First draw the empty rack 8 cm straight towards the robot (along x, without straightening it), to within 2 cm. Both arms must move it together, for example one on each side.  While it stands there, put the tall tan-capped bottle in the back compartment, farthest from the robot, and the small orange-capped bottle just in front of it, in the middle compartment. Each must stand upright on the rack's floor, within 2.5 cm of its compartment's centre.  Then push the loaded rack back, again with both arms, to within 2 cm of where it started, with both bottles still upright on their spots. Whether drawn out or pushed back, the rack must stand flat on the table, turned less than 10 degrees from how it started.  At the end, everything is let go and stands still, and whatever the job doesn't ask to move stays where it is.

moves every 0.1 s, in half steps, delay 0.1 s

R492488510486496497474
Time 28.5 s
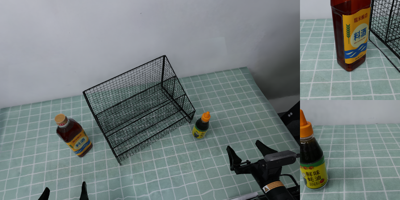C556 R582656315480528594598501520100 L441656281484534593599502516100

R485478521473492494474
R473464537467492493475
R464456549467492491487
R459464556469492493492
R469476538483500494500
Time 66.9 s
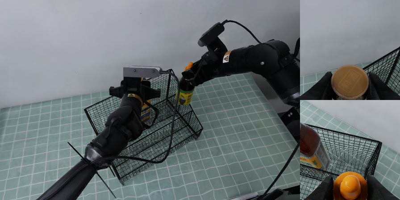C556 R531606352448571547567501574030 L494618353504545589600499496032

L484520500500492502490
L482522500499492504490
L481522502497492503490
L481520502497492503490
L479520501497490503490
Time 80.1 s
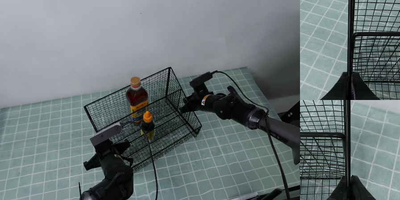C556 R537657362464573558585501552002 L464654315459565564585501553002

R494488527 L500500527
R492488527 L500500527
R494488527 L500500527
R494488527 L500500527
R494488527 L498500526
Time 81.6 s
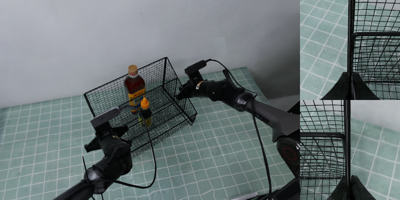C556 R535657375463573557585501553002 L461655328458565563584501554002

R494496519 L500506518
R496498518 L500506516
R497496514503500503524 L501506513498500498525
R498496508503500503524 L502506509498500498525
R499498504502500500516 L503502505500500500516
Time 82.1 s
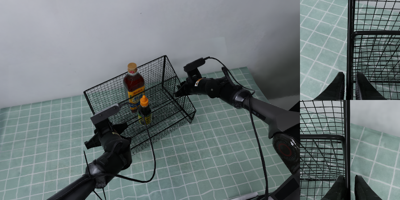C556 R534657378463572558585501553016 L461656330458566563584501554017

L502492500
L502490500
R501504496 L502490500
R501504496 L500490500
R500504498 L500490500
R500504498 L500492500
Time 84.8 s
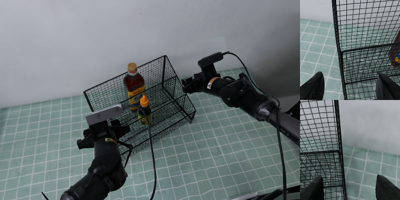C556 R539637371463560571589501545048 L466634323470558576593500537050

R498482500 L505512497
R498484500 L504510499
R500490500 L504506501
R500494500 L502504500
hold
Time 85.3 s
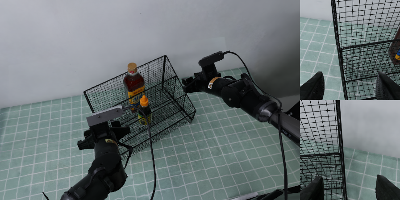C556 R539636371462559572589501546048 L467635322470559575593500536050

hold
hold
hold
hold
hold
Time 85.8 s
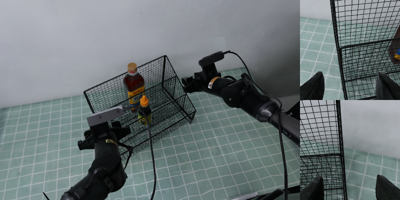C556 R539635371462559572589501546048 L467635322471559575593500536050

hold
hold
hold
hold
hold
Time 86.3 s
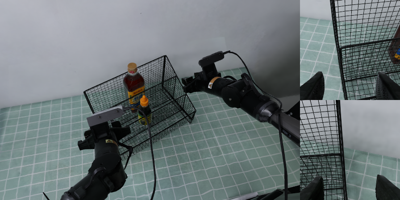C556 R539635371462559572589501546048 L467635322471559575593500536050

hold
hold
hold
hold
hold
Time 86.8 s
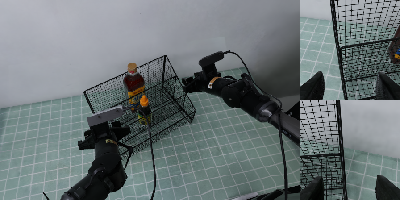C556 R539635371462559572589501546048 L467635322471559575593500536050

done
